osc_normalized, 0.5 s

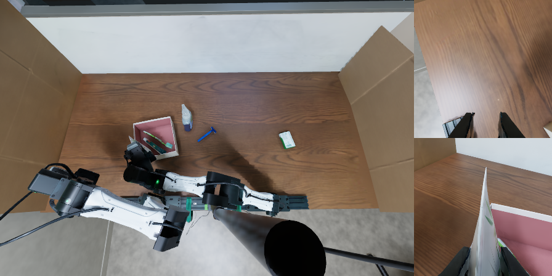R 243 338 164, 84 47 -27, 49 -87 2, 18. L 79 470 267, 19 53 -83, 94 -33 0, 19. Camera 28 31 907, 32 0 -95, -1 -100 0

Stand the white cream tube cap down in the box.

[0.002, 0.007, 0.018, 0.026, -0.005, 0.000, 0.04, 0.000, 0.000, 0.000, 0.000, 0.000, 0.000, 0.58]
